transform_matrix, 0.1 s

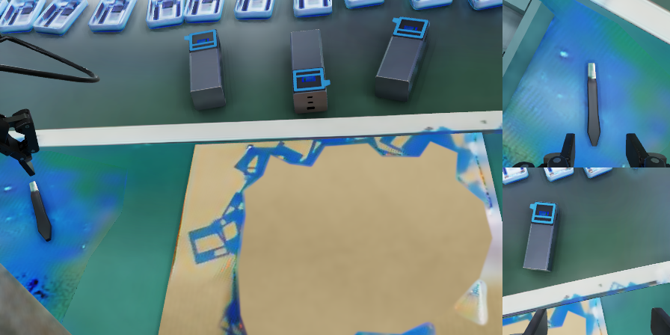R 592 -207 248, 34 -4 -94, -19 -98 -2, 88. L 436 443 115, 10 4 -99, 48 -88 1, 48. Camera -12 -16 673, 62 16 -77, 9 -99 -14
right matrix: 0.920 -0.187 0.344 0.592 -0.183 -0.982 -0.044 -0.207 0.346 -0.022 -0.938 0.248; gripper: 0.088
left matrix: 0.870 0.483 0.105 0.436 0.481 -0.876 0.044 0.443 0.113 0.012 -0.994 0.115; gripper: 0.048

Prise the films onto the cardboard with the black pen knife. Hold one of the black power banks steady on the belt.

right matrix: 0.923 -0.226 0.311 0.642 -0.223 -0.974 -0.048 -0.174 0.314 -0.025 -0.949 0.207
left matrix: 0.854 0.515 0.072 0.441 0.513 -0.857 0.040 0.450 0.082 0.002 -0.997 0.063; gripper: 0.045
